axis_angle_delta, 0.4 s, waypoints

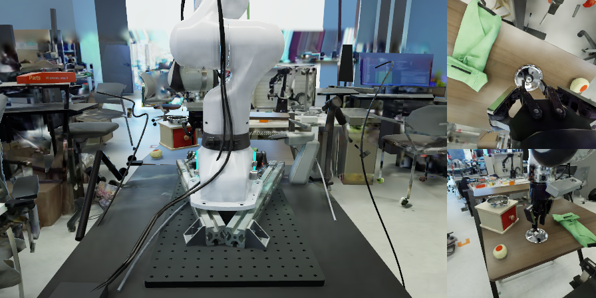R 569 142 64, -2 1 -100, -32 95 1, 39. Camera -781 -27 413, 96 4 -27, 4 -100 0

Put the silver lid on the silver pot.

position: 0.6 -0.1 -0.5; rotation: -0.25 -0.44 -0.86 2.2; gripper: 3.9
